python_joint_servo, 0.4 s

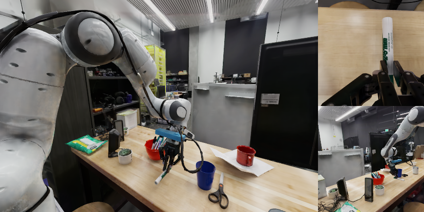R joints -28 18 10 -119 -9 110 -11, 422 -160 58, -48 4 -88, 3 100 3, 16. Camera -33 -427 473, 82 54 -21, 55 -84 -2
arm.servo_j([-0.482, 0.314, 0.180, -2.083, -0.162, 1.916, -0.188])
arm.gripper.move(0.016)

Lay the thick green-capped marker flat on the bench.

arm.servo_j([-0.479, 0.351, 0.165, -2.105, -0.211, 1.993, -0.176])
arm.gripper.move(0.000)
